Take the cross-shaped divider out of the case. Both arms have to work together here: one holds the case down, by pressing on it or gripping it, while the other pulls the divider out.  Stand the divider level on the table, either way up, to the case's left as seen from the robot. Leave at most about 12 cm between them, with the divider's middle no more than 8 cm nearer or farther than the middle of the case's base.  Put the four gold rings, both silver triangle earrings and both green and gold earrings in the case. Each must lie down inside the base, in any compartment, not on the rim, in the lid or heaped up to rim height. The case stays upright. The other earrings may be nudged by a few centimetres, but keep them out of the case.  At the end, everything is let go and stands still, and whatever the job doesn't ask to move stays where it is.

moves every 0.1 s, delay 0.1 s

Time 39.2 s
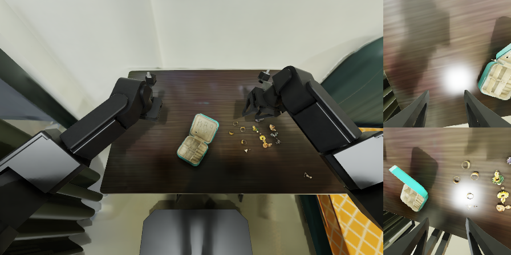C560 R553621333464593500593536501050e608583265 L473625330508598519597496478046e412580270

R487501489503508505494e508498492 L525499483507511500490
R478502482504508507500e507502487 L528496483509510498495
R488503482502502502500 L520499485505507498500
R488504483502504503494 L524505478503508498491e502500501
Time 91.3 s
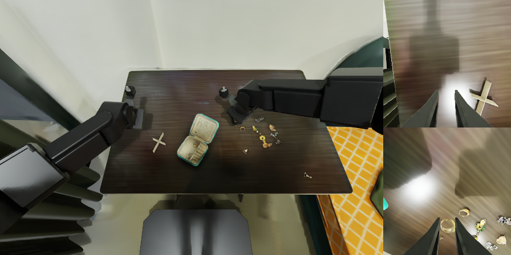C560 R545643337494600502573503569020e600549300 L452639338503593537600500492021e404578262

R482496463500494505500
R481496460500493506500e514511486
R488499471500495504500e510510488
R487498471499497505500
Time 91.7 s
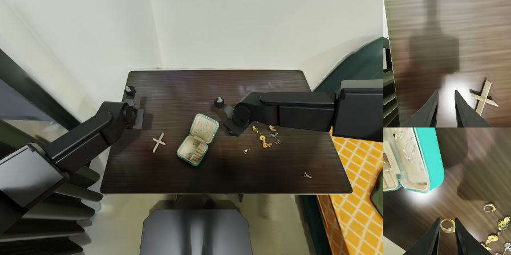C560 R540642324487599502567507574020e605552297 L452639338503593537600500492021e404578262

R484495472501496505500
R480494464501494506500
R486498471500495504500
R479498480500495504500
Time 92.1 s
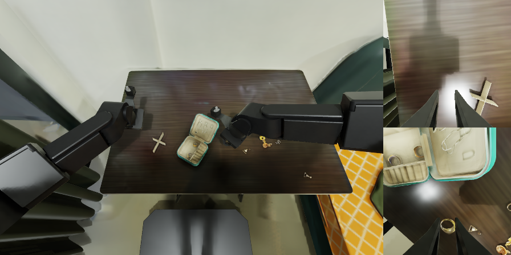C560 R533640314480598503563510577020e607554294 L452639338503593537600500492021e404578262

R472496488502495505500
R463496485501493507500
R455495489500491508500e480515504
R455495499501492507500e476514506
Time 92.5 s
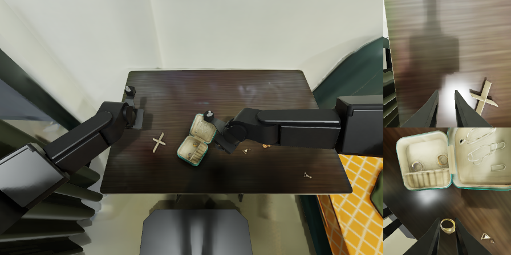C560 R523638311473596503556513582020e604557294 L452639338503593537600500492021e404578262

R458495509502495506500
R474499510502498503500
R476504511
R473506512501500500500
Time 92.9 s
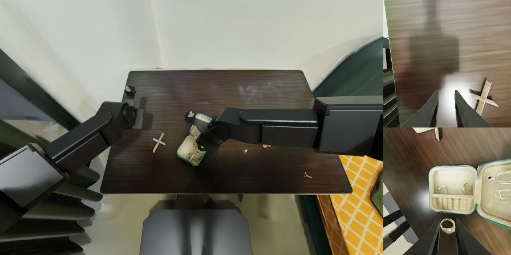C560 R512637311467594503551516585020e597560297 L452639338503593537600500492021e404578262

R467507512
R476503508
R489510506
R494515504
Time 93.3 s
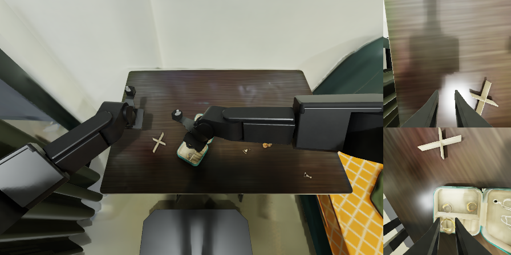C560 R501638314466594503550515585020e588563299 L452639337503593537600500493021e404578262

R496519503
R493517499e490512496
R493513499e491510496
R495511499
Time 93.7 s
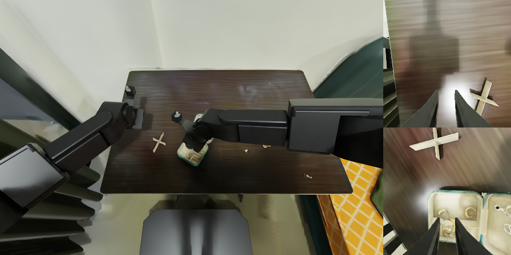C560 R501644315467594503551515585020e586565298 L452639338503593537600500492021e404578262

R496509502
R494509502
R494510500
R495509499
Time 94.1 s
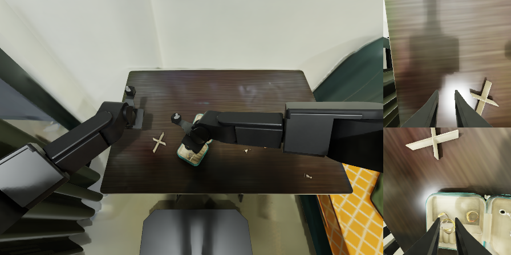C560 R500646316466594504551515585020e585567298 L452639338503593537600500492021e404578262

R497506499
R497504499
R497504499
R497504499
R497503499
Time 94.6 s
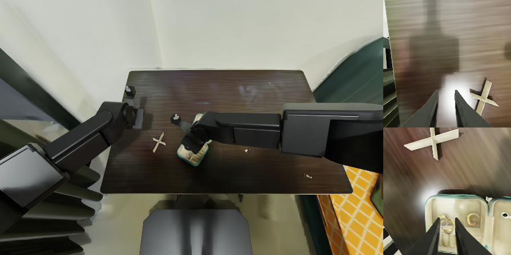C560 R500647316467594504552515584020e584567298 L452639338503593537600500492021e404578262

R498502498
hold
hold
hold
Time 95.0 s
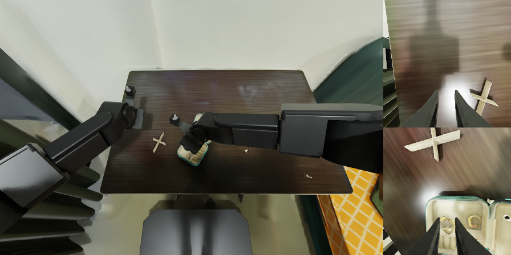C560 R499647316467594504551515584020e583568298 L452639338503593537600500492021e404578262

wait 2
R498506499
R497510498
R498510497
R499508498
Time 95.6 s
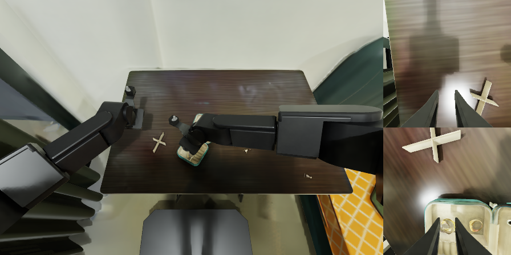C560 R498650315466594504551515585020e581569297 L452639338503593537600500492021e404578262

R500507501
R499507501
R499506499
R499506499
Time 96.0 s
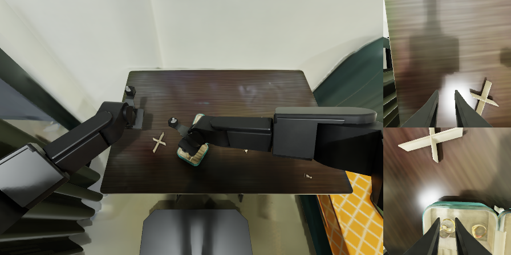C560 R497652316466594504551515584020e580570297 L452639338503593537600500492021e404578262

R499506500
R500506500
R500504500
R501502499500500500514
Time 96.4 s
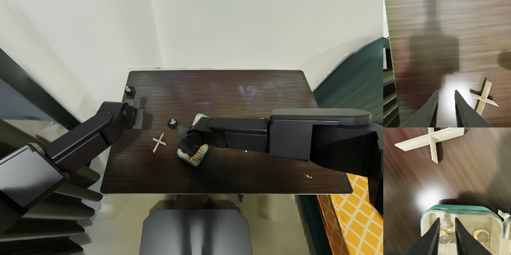C560 R497654316466594504552515584020e578571297 L452639338503593537600500492021e404578262

R501500499500500500508
hold
hold
hold
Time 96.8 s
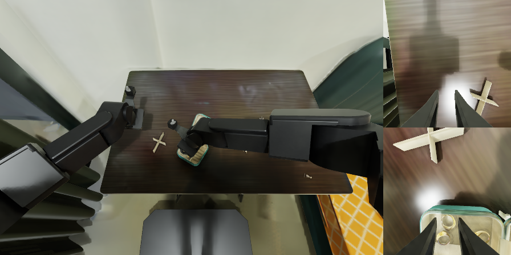C560 R497655316466594504552515584029e579571297 L452639338503593537600500492021e404578262

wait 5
R504490501501499502500
R507480501501498504500
R516469500501499502500
R524463502501501499500
R527468502502501498505
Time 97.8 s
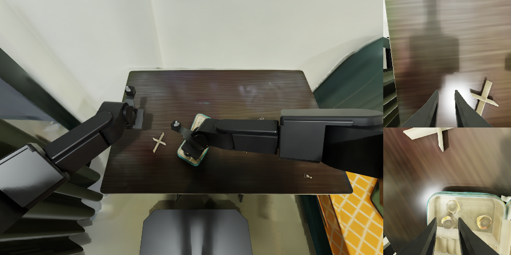C560 R503649312468595502550515585028e586569296 L452639338503593537600500492021e404578262

R529479500501501498505
R532489496500501496500
R523491500501501497500e520495493
R523491505501501497500e518494494
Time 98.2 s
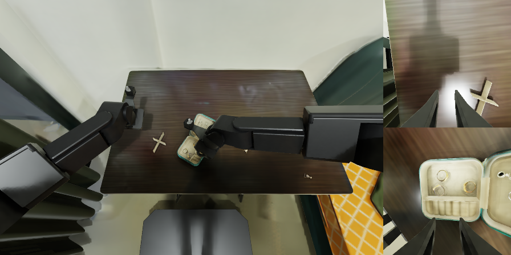C560 R515646310474597503552512584032e596565294 L452639338503593537600500492021e404578262

R527491507500502496500
R537492507500502494500
R526493508501502496500
R521489518501501497500
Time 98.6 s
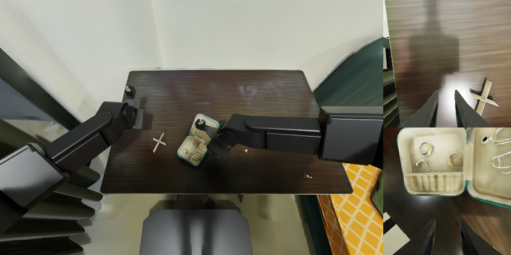C560 R527645311481598501556510582032e602562293 L452639338503593537600500492021e404578262

R522488526501500496500
R530487535502502494500
R527492528501504495500
R527494527501504495500e508490500
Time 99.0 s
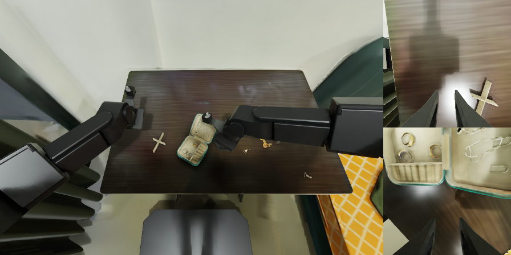C560 R534642317486599501555507583032e605558294 L452639338503593537600500492021e404578262

R525493529500502495500e505490502
R529490538501504494500
R524489534503504495500
R523487534503504496500
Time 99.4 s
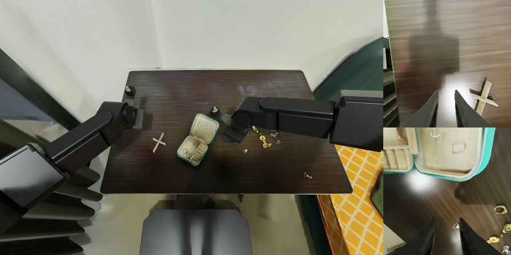C560 R543642324494600500555504583032e606555295 L452639338503593537600500492021e404578262

R525489532501503496500
R531487540501504494500
R523489532502504496500
R519498529502504499500
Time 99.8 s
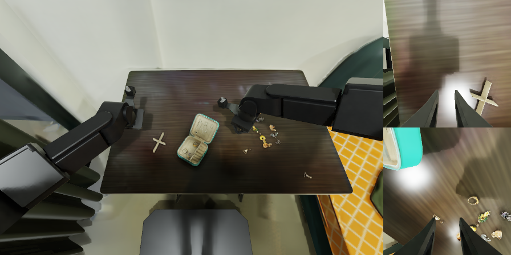C560 R551640334501600500557500582032e606551296 L452639338503593537600500492021e404578262

R517505525
R522506527501504499500
R511508519502503499500
R500509512
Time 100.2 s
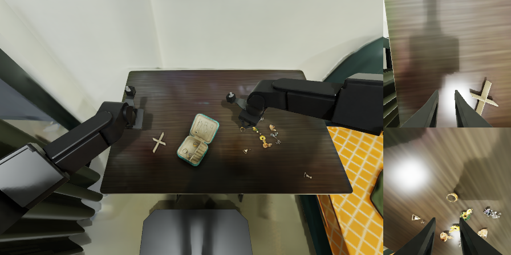C560 R559644340501600500558500581032e605551297 L452639338503593537600500492021e404578262

R496511506
R499510504
R501511501
R501510500
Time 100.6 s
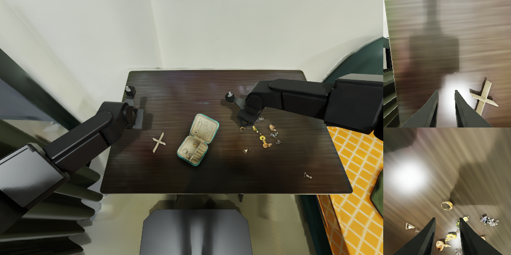C560 R558648341500600501558499581032e602552298 L452639338503593537600500492021e404578262

R499509501
R499508501
R499508501
R500506501
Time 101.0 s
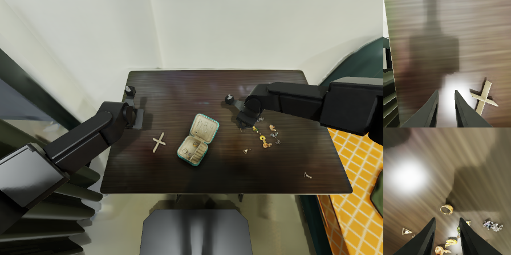C560 R558651341500600501559499581032e601554298 L452639338503593537600500492021e404578262

R499503501e498506498
Re499505498
R496500501
R497498504
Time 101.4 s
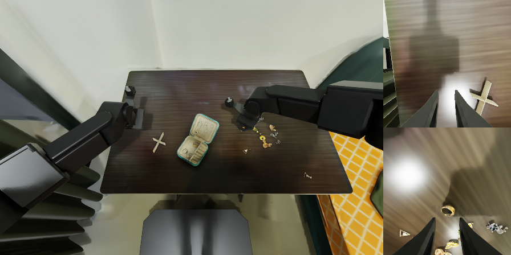C560 R558653340502600500558499582032e601555297 L452639338503593537600500492021e404578262

R497497505
R497497504
R498498502
R499498501
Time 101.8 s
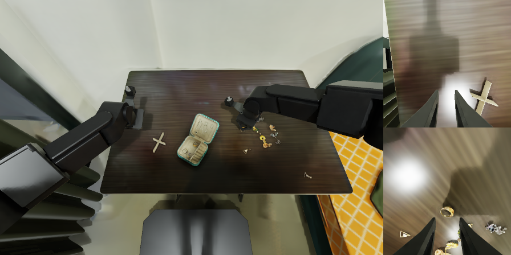C560 R558652341501600500558499581032e600555298 L452639338503593537600500492021e404578262

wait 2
R500504501
R500509501499499501500
R501513500
R503515498
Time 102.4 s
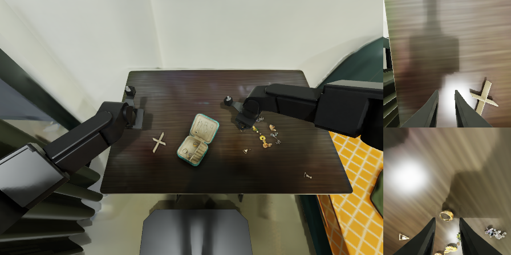C560 R557654342499600501558500582032e599556298 L452639338503593537600500492021e404578262

R504513495
R504511496
R503507497
R503505497
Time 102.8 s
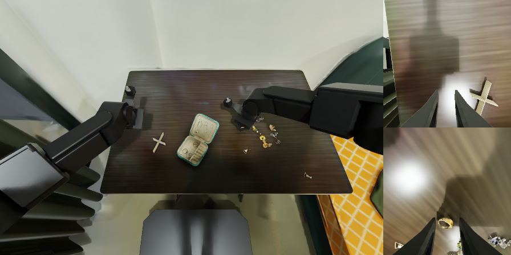C560 R557657343499600500559500581032e597558298 L452639338503593537600500492021e404578262

R502504496
R502503496
R502503496500500499495
R502503496500500499495
R501503495499499499492
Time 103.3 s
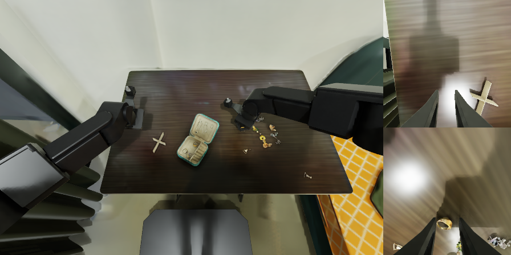C560 R557657342499600500559500581028e597558298 L452639338503593537600500492021e404578262

R502502497500499499492
R501501498500500500492
R501501498500500500492
R502501498500500499492
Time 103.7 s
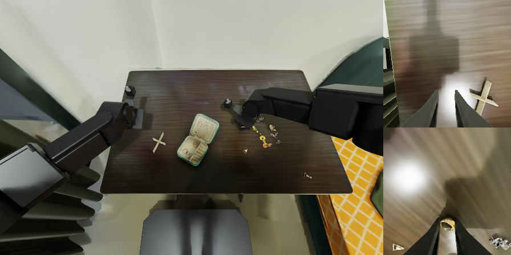C560 R557658342500600500558500581019e597558298 L452639338503593537600500492021e404578262

R502501498500500499495
R502501498499500500495
R501497498499500500506
R501493498
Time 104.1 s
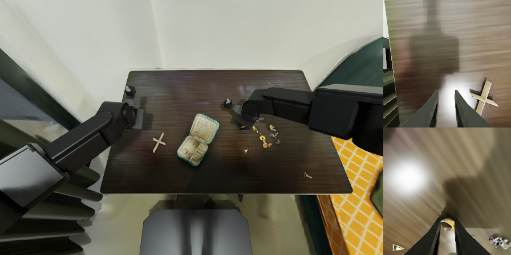C560 R557657342500600500559500581018e597558298 L452639338503593537600500492021e404578262

R500484499
R500476501
R500466504501500502506
R498457510503500502500
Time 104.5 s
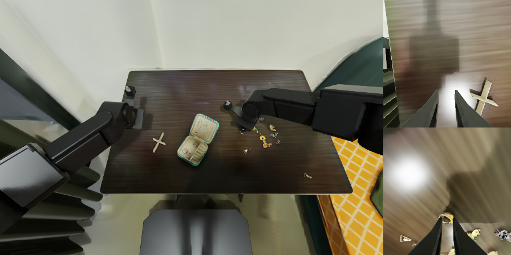C560 R558654338503600497558501582013e600556297 L452639338503593537600500492021e404578262

R496466512503500503500
R500500500500500500506
R500500500500500500500
R501497501
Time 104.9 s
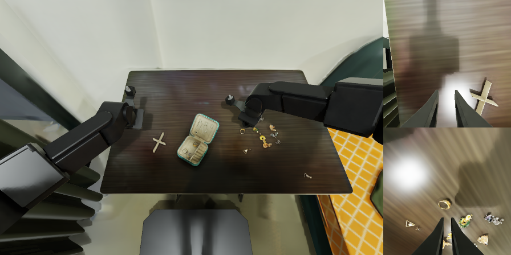C560 R559649339503600498557500582008e603553297 L452639338503593537600500492021e404578262

R499494503501500501506
R498494504
R498494504
R497494504501500501506
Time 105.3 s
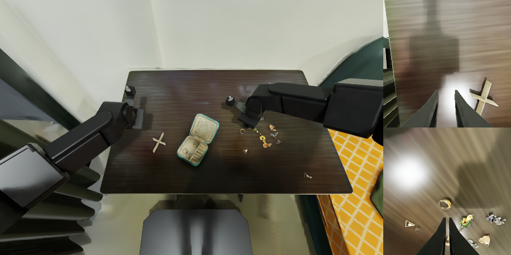C560 R559649339503600498557500582004e603554297 L452639338503593537600500492021e404578262

R497494504
R498494504
R499496503500500501506
R500497503
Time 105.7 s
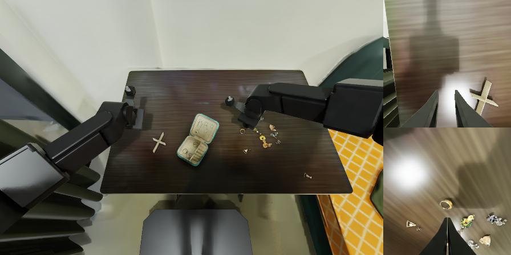C560 R558649338502600498557500582000e603553297 L452639338503593537600500492021e404578262

R501497503
R501497504
R501497503
R500489504501495500534
R499482503501490501534
R500477503502486502523
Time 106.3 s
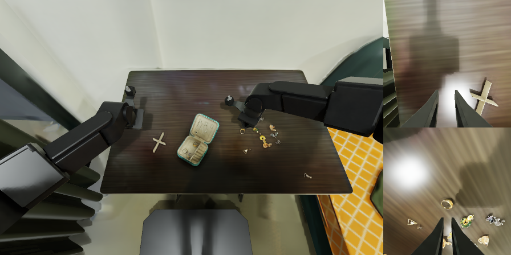C560 R557645339501600498552501586029e604551297 L452639338503593537600500492021e404578262

R501477500502484501505
R501495497501487500500
R499511497501490500500
R502521495499495499500
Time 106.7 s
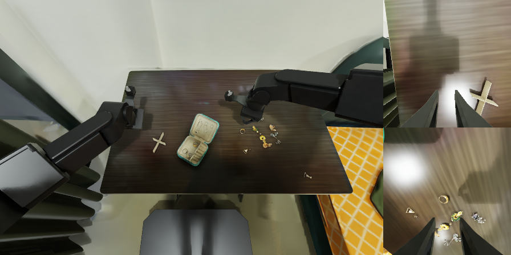C560 R557640341497600502535499594032e605547298 L452639338503593537600500492021e404578262

R503522495
R501521495
R501522490498499498500
R501520490498499498500
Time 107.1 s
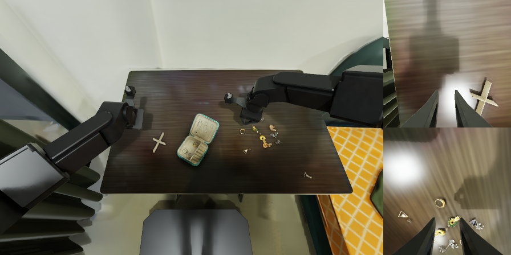C560 R557644342498600503534498594032e603548299 L452639338503593537600500492021e404578262

R501518490
R501517492
R500518491
R500517491
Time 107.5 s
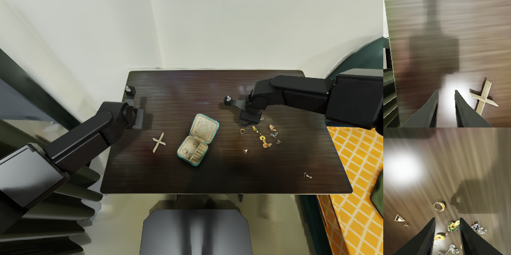C560 R557647342498600503535498594032e602550299 L452639338503593537600500492021e404578262

R500514490
R501511490
R501510491
R501510491
